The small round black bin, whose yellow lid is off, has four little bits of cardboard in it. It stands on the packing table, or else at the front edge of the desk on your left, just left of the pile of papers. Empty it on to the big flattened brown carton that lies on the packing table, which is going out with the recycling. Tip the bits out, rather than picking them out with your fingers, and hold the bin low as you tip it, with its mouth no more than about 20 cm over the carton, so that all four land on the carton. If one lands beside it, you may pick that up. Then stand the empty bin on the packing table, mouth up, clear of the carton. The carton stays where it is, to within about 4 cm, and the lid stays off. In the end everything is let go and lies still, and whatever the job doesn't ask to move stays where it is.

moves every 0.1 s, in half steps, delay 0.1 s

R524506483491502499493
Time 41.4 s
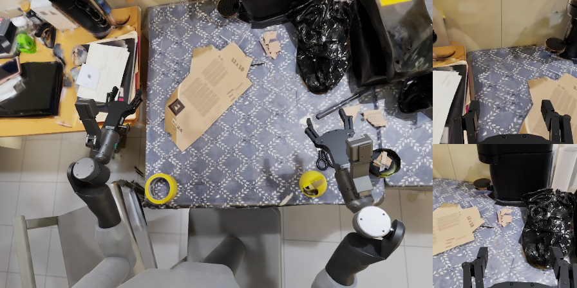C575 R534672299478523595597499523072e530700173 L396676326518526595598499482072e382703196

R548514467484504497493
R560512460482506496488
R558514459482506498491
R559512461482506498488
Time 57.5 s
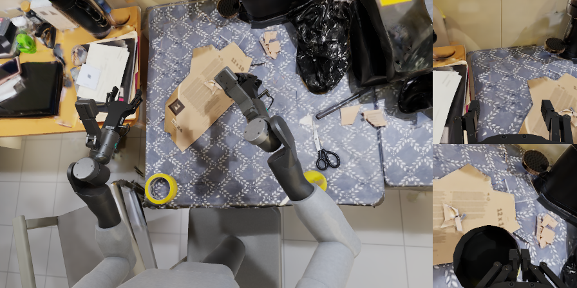C575 R484693336478558579581467547005e539682221 L396676326518526595598499482072e382703196

R551512476472512518496
R554516477470512519496
R552516478470512519496
R542506492486508507496
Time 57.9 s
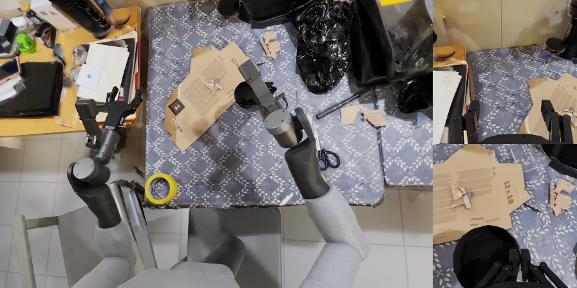C575 R492697331475569567588487546005e543679220 L396676326518526595598499482072e382703196

R533512491485506505496
R525520485479508512496e537456502
R532512495486508507496
R518514498495502504496
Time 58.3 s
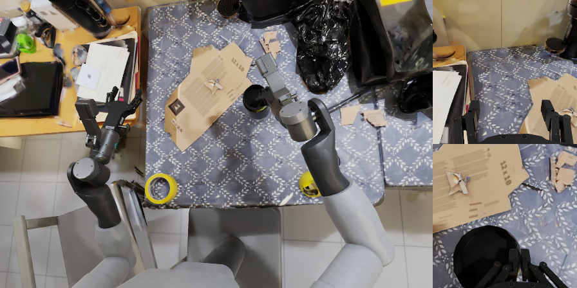C575 R498699328474576559591498542005e551670221 L396676326518526595598499482072e382703196

R505520496
R503524497
R503520497e520478495
R504516499e524472496
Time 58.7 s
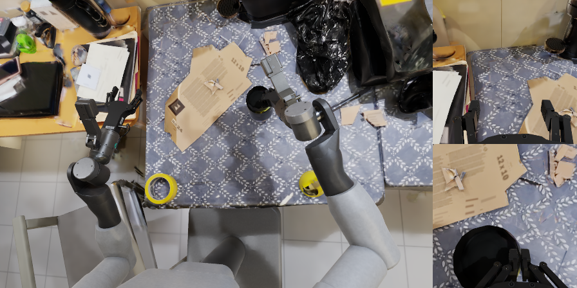C575 R500703328472576558591500542005e553669220 L396676326518526595598499482072e382703196

R509514501
R504516499
R502514499
R504510499e512484498
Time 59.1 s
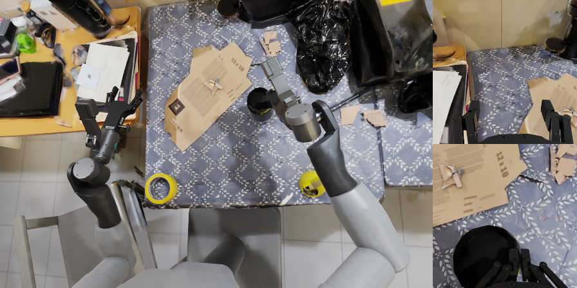C575 R500706328473577558591500542005e556666220 L396676326518526595598499482072e382703196

Re511484501
R504498501
hold
hold
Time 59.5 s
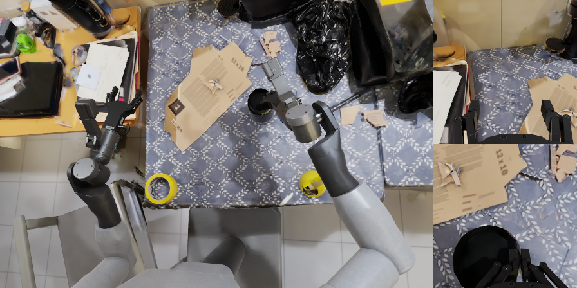C575 R501707327473577558591500542005e557664220 L396676326518526595598499482072e382703196

R500498500500500500520
R500498500500502500520
R500500500500502500515
R497504499
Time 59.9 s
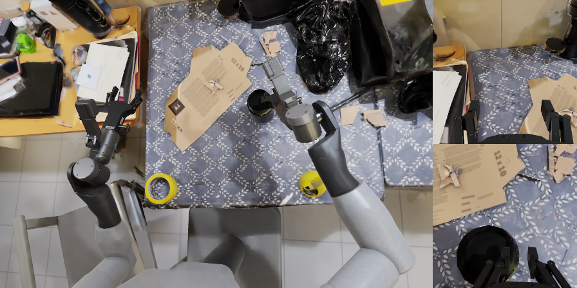C575 R501706328474576559591500541022e557664220 L396676326518526595598499482072e382703196

R497504499
hold
hold
R506476487
R513452477
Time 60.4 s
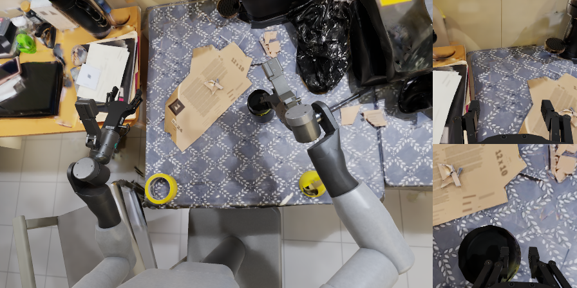C575 R501706327473577558591500542024e557664219 L396676326518526595598499482072e382703196

R516436473
R516436471e532462483
R518424466502500499540e537452479
R527410461503500497540
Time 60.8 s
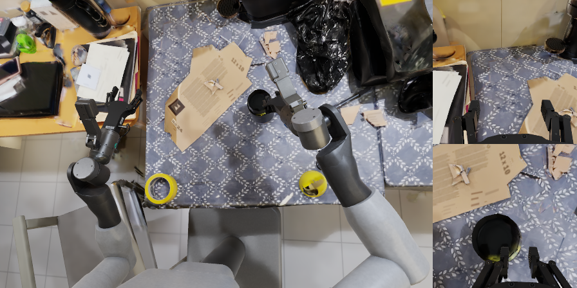C575 R503694320473577558591501541030e561660216 L396676326518526595598499482072e382703196

R513442477502498499535
R505478496504500499516
R502500499500500500506
hold
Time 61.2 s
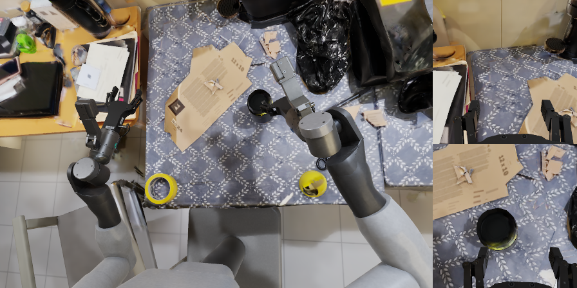C575 R505685317473576559591500542071e565656214 L396676326518526595598499482072e382703196

hold
R504498501
hold
hold
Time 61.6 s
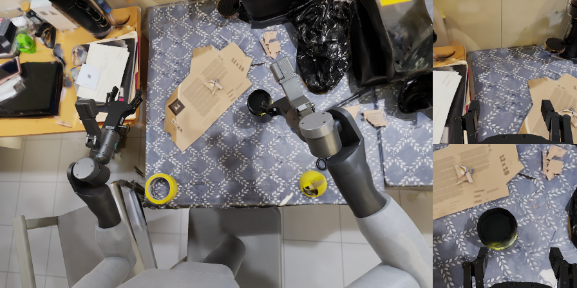C575 R506685316473577558591500542072e565656214 L396676326518526595598499482072e382703196

hold
hold
hold
hold
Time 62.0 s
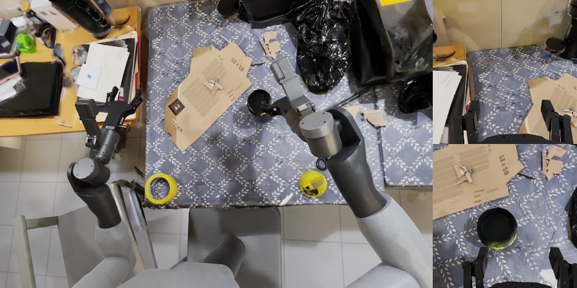C575 R506685316473577558591500542072e565656214 L396676326518526595598499482072e382703196

hold
hold
hold
hold
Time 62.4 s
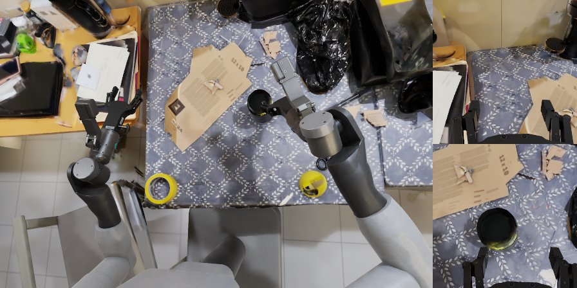C575 R506684317473577558591500542072e565656214 L396676326518526595598499482072e382703196

hold
hold
hold
hold
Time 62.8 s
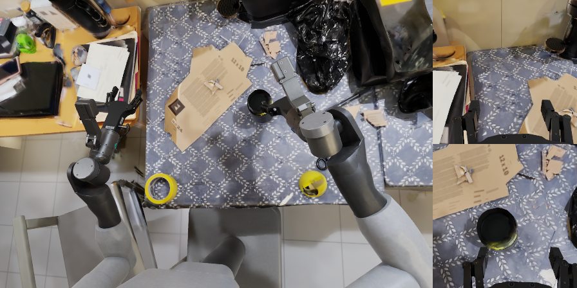C575 R506684317473577558591500542072e565656214 L396676326518526595598499482072e382703196

done
